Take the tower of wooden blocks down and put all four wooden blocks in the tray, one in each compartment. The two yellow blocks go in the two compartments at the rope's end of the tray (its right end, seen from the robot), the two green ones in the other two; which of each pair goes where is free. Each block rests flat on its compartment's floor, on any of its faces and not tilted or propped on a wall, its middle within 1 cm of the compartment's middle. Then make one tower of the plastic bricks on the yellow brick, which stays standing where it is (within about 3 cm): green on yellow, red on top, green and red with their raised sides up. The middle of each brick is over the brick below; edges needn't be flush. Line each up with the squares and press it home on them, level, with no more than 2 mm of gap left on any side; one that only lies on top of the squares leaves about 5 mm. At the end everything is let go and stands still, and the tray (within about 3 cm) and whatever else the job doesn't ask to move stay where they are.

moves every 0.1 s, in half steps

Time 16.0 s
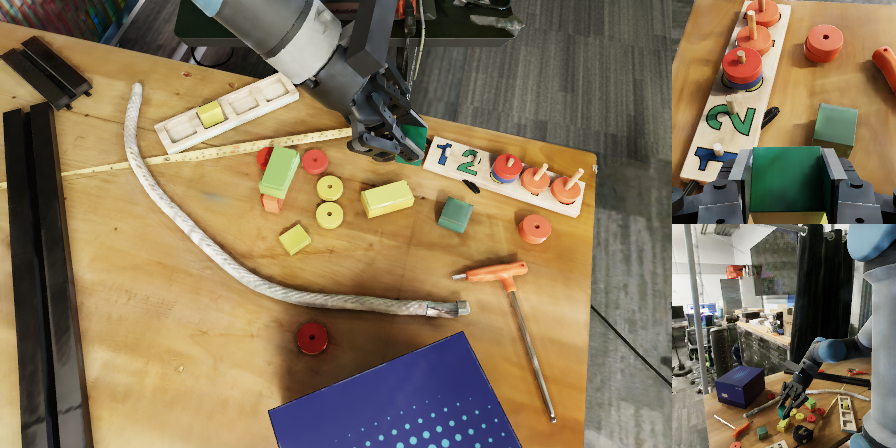C563 R523614339571570490485501401031

R345480642497424497490
R343484643497424497490
R341492643497424497490
R341498643500424497490
R341518640500426497490
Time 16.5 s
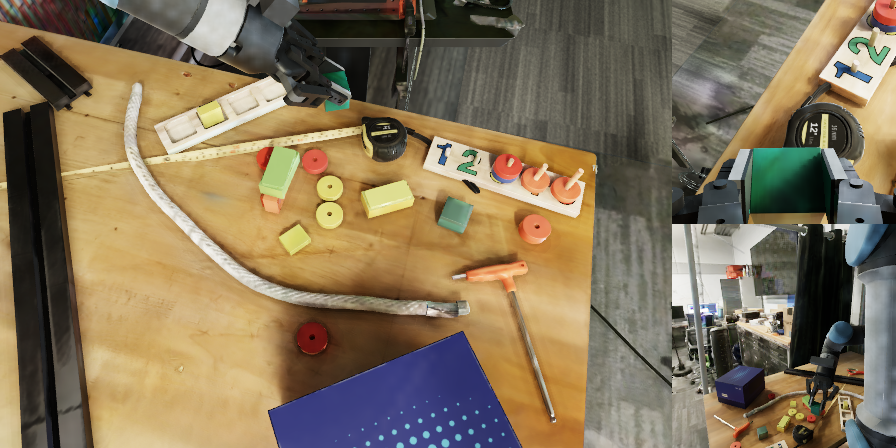C563 R500613360570570517523500403031

R343534636500430497490
R367560615500446497490
R389580594500460500490
R422580566500476500490
R450576543500486500490
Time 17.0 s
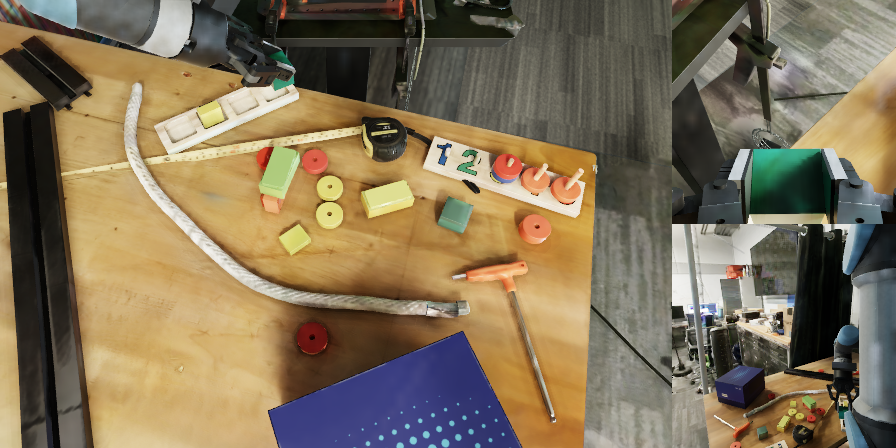C563 R481622376563569535548500412031

R472554526500492500490
R486536514
R494520508
R497510505
R498504504
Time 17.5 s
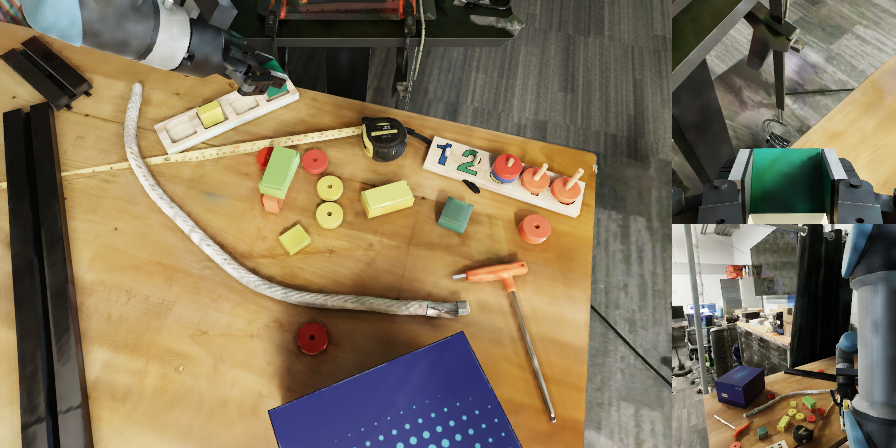C563 R479627378562569536550500414031

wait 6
R501502502
R500506503
R500508503
R500512503
R500512503
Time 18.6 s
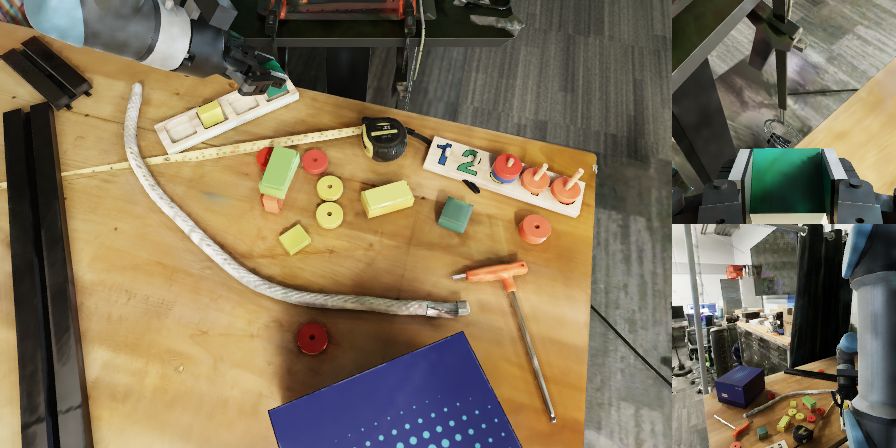C563 R478628379562569537551500414031

R500514500
R500514500
R500514500
R500514500
R500514500
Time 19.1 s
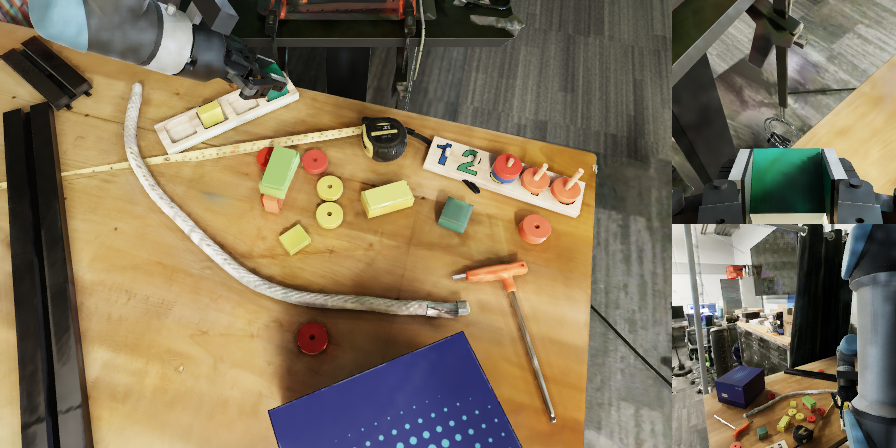C563 R478630379562569537551500414031

R500514500
R500514500
R499510498500500500515
R499508498500500500515
R499506498500500500515
